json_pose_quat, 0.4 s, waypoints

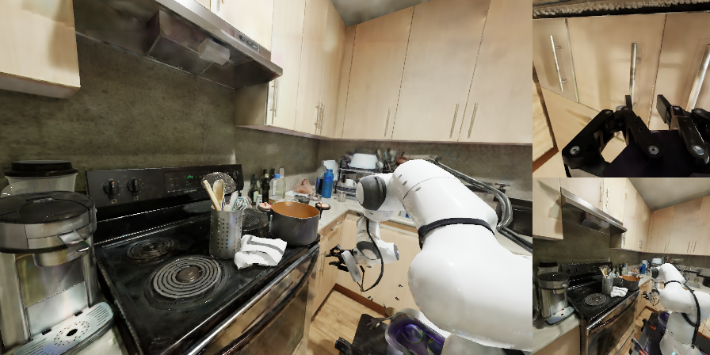R 624 401 368, 15 82 -55, 0 55 83, 39. Camera -376 149 967, 80 58 -17, 59 -80 6
{"arm": {"position": [0.624, 0.401, 0.368], "rotation": [0.067, 0.036, 0.879, 0.472], "gripper": 0.039}}

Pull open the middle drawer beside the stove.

{"arm": {"position": [0.663, 0.502, 0.295], "rotation": [0.077, 0.059, 0.868, 0.488], "gripper": 0.040}}
